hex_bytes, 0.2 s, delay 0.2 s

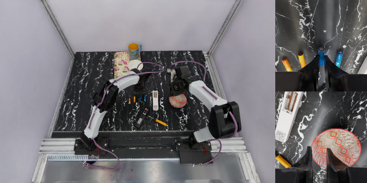R 213 850 476, -22 89 40, 92 6 40, 25. L 3 933 516, 2 98 20, 100 -2 0, 9. Camera 958, -1 86 50, 100 1 0

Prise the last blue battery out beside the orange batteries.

800800800808806803BDD7FB7FE800800800800FFF
